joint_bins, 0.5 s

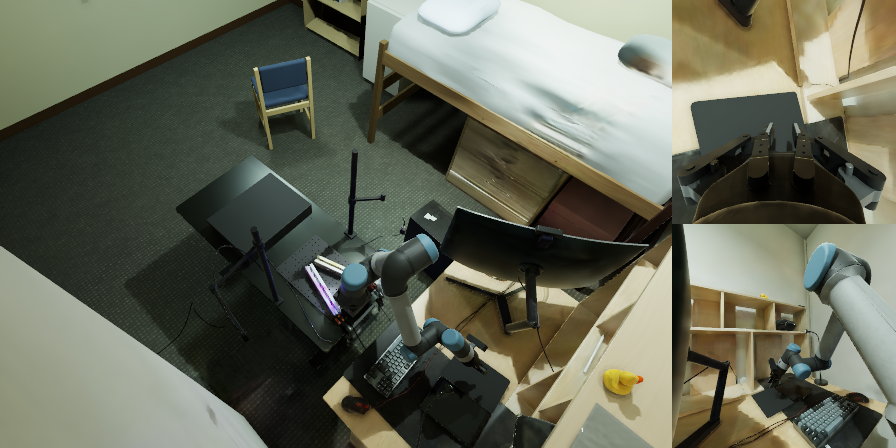R joints -192 -64 120 -179 -69 -89, 650 92 122, 58 25 -78, 82 -19 54, 29. Camera 489 -639 1871, -38 40 -83, 73 69 0

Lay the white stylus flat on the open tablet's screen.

122 116 63 229 160 145 88
